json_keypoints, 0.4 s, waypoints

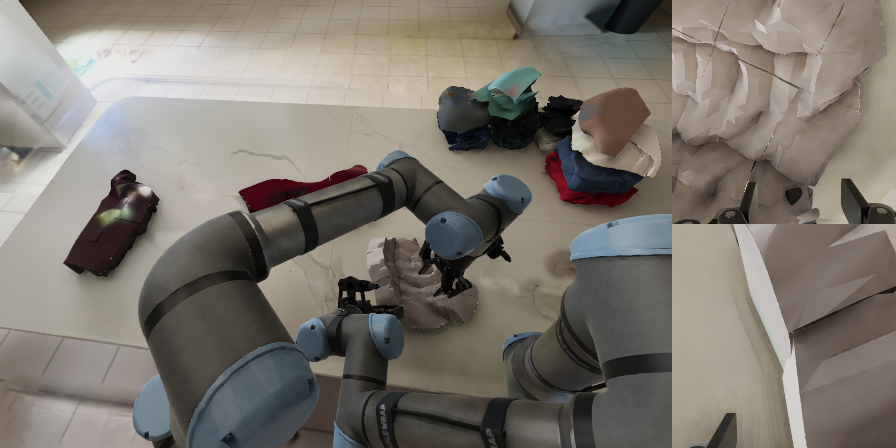R 292 -56 46, 52 -47 -71, -15 -87 47, 87. L 324 -156 152, -16 23 -96, -85 -53 2, 60. Camera 7 4 875, 54 11 -84, 13 -99 -4
{"right": {"points": [229.5, 0.5, 131.9, 299.7, -9.5, 21.2, 284.0, -102.7, 71.6]}, "left": {"points": [343.6, -183.8, 267.1, 290.0, -177.5, 152.7, 358.3, -135.0, 151.3]}}

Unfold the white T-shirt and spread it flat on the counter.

{"right": {"points": [229.6, 0.5, 132.0, 299.8, -9.3, 21.3, 284.1, -102.9, 71.8]}, "left": {"points": [341.0, -174.6, 235.6, 309.9, -154.0, 120.8, 332.2, -140.1, 120.2]}}
